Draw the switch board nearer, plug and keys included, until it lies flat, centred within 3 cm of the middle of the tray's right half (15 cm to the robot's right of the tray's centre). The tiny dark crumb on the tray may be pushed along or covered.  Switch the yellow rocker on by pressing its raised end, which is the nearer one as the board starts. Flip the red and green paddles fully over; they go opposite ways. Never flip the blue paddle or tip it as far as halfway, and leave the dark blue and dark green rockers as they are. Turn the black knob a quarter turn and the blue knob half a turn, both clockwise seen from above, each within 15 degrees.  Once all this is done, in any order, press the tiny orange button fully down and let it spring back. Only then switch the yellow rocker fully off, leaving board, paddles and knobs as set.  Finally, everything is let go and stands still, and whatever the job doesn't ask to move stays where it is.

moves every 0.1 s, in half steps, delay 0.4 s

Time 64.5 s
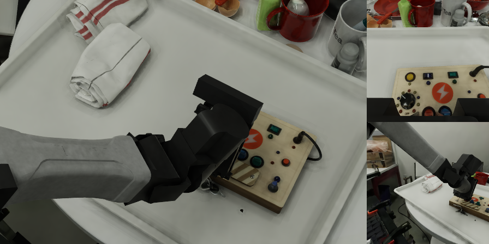C559 R516693354542556571586502448025

R509442504510508494500
R513414505514510491500
R513402505515512489500
R516430499512510492500
R520466494509508496500
R539508480507508497500
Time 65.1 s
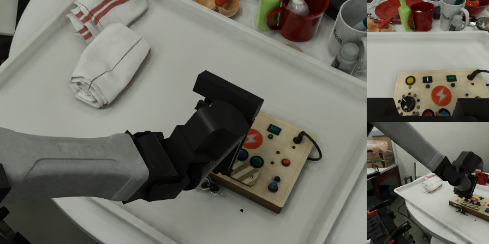C559 R517686355545552573585501447025

R554528469507510497500
R547534471504508501500
R540556478501506506500
R531570488500502508500
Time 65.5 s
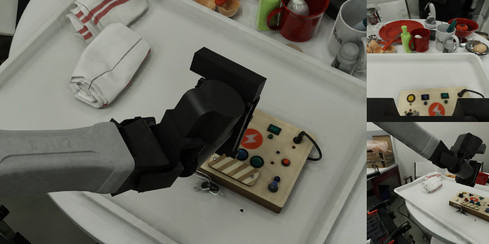C559 R520674355550543575583499445025

R528572492500502508500
R527568489498502508500
R524556491498502508500
R520550494499500506500
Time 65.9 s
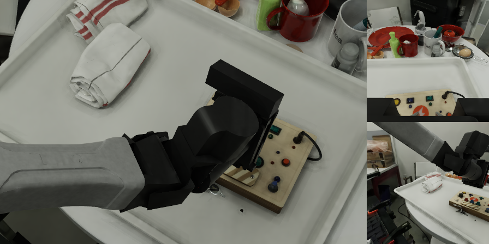C559 R527673350555540574581497441025

R515552497498500508500
R511558498498500508500
R511564496496500509500
R509566496496500509500
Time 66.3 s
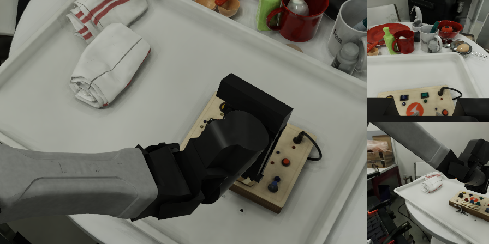C559 R529677348555540573580498440025

R509560496496500507500
R509554498496500507500
R507548497496500507500
R508546500497500505500
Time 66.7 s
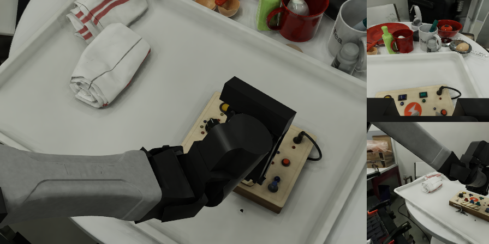C559 R530679348555541573580499440025

R506546499497500505500
R506548499497500505500
R505544497497500505500
R503530497
R504508499
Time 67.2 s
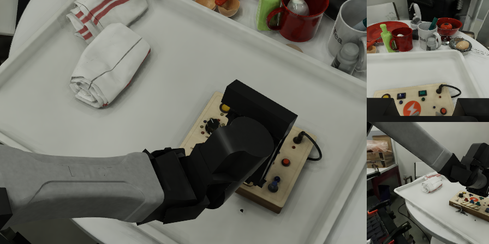C559 R530680348555541573580499440025

R506492501
R503490503
R500496502
R498498502
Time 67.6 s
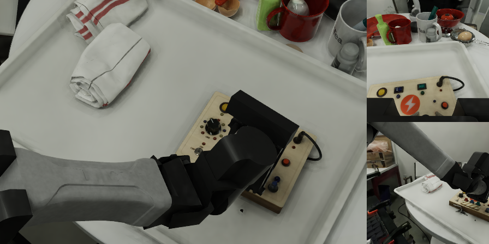C559 R531687347553545572580501440025

R498500500
R498508502
R496516501498498502500
R494518499
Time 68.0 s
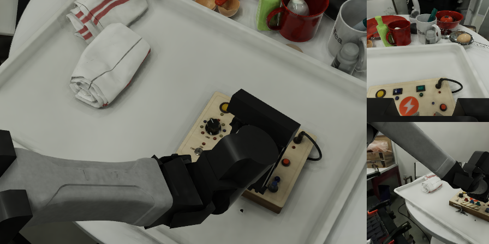C559 R531686347554544572580500440025

R492526498497498505500
R492532498497498505500
R490538498496498507500
R490534498496498507500
R492532498497498505500
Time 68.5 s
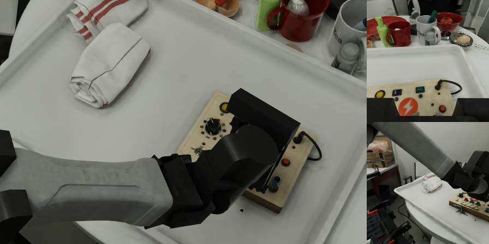C559 R532685347554543572580499441025

R492532498497498505500
R492528498497500505500
R492524498497500505500
R494518499
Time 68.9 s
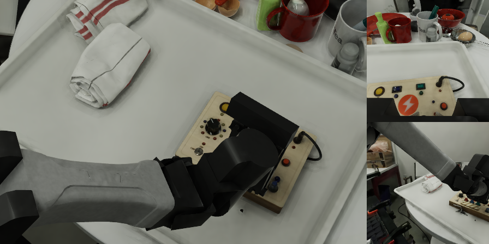C559 R531688347553544572581499441025

R494516499
R494516499
R494516499
R494516499
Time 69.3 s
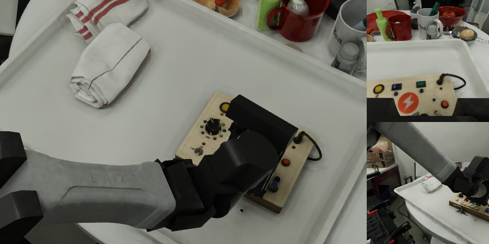C559 R531690347552545572581499442025

R496512499
R496506499
hold
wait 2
R500500500500500500474
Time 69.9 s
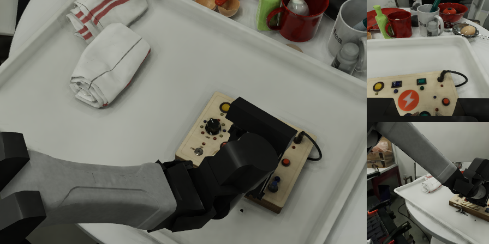C559 R530692347552547572581500442025

R500500500500500500474
R500500498500502500488
R500500498500502500490
R502500498500502500490
R500502498500502500490
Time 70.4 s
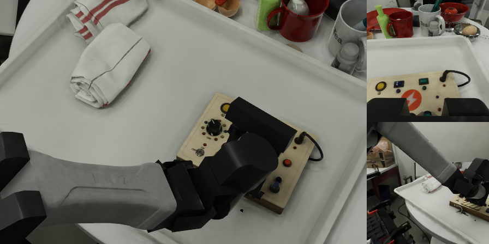C559 R530692347551547573582501442011

R497508495494502507490
R491516492487502512490
R491516492483502515490
R493518492481502514490
R495516495481502512490
R498516500481502510490
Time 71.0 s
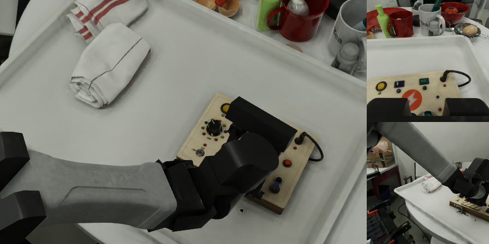C559 R530692347550548572582501442010

R500516502481502510490
R499516504481502512490
R499514504483500513490
R499514504483500513490
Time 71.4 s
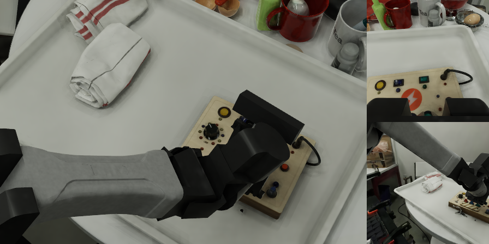C559 R529692346546558567581503442010

R499514504483500511490
R499514506483500511490
R498512508483500511490
R500510508484500509490
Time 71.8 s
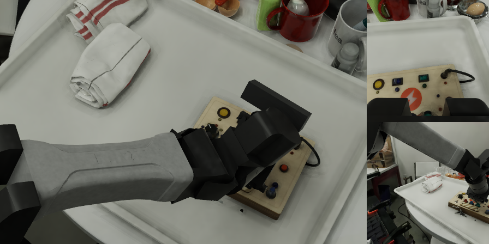C559 R529692346541568560581503441010

R506506510489500504490
R510504512
R513500515
R514498519501498496490
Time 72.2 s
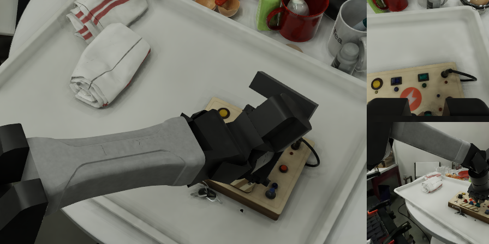C559 R529692346537575555581503441010

R512496519501498494490
R509498516
R507498516
R505498515
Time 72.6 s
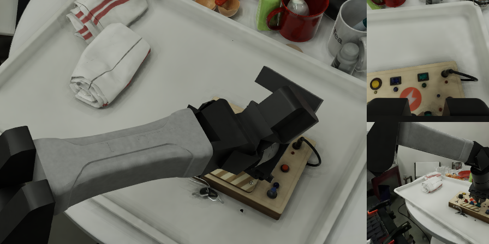C559 R530693346536578552580503441010

R505498515
R505498515
R503498513
R500498510
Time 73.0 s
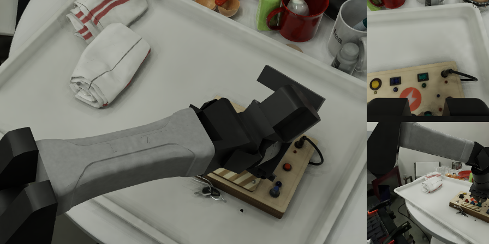C559 R530693347536578552580502441010

R498498508
R499498506
R497498505
R497498503
